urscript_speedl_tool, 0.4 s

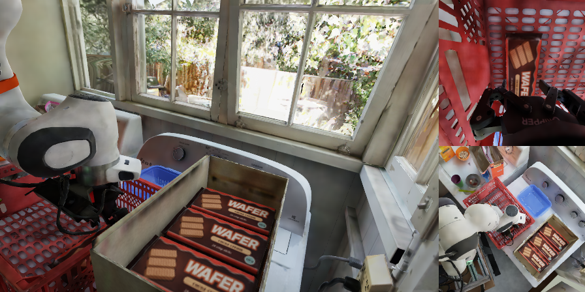R -239 442 417, 0 100 0, -87 0 49, 88. Camera 482, 4 38 92, 99 -11 0

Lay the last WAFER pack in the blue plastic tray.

speedl(in_tool([-0.002, 0.000, 0.026, 0.00, -0.01, -0.04]), a=5)
rq_move(0)
